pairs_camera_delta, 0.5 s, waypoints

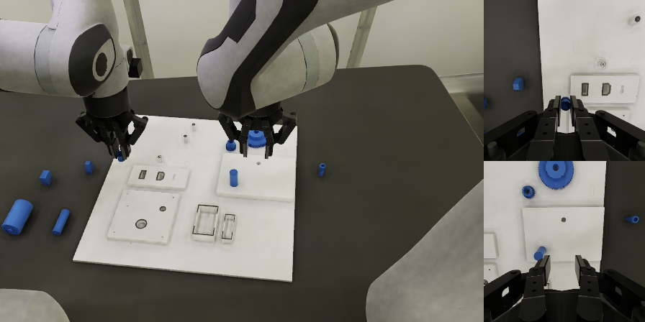R 26 -24 814, 0 67 74, 99 8 -8, 32. L -234 -23 858, -1 69 72, 99 8 -7, 12. Camera 702, 0 -67 -74

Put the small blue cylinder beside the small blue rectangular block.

R: position x=-41 y=+23 z=+22 rotation rx=-0.7 ry=+0.0 rz=-0.1 | L: position x=-74 y=+23 z=-23 rotation rx=+1.6 ry=+0.9 rz=-0.6 grip=-12
